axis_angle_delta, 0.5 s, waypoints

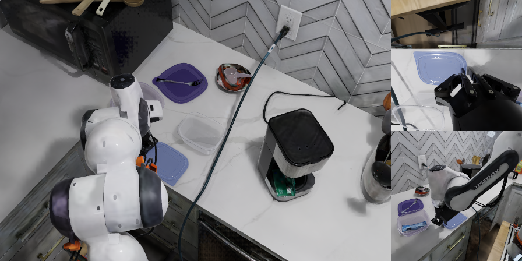R 421 230 15, 0 -8 -100, 13 99 -8, 20. Camera -156 -248 1237, 49 24 -84, 44 -90 0

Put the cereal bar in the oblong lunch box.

position: 1.3 1.9 5.6; rotation: 0.06 0.02 1.00 15.2; gripper: 5.7
